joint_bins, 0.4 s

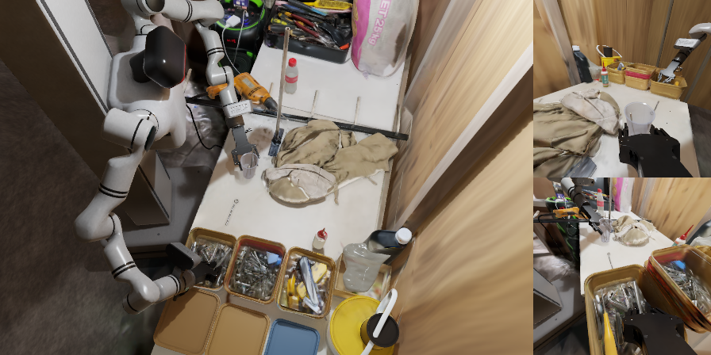R joints -24 84 -61 -58 -84 -88 59, 149 -461 46, 50 41 -77, 76 -63 16, 22. L joints -37 -99 160 86 128 -1 -173, 270 -106 56, 22 -85 -47, -97 -25 0, 52. Camera 286 -801 1327, 3 45 -89, 100 -7 0

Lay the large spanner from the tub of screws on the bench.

130 129 127 133 127 129 124 91 128 128 128 128 128 128 128 182
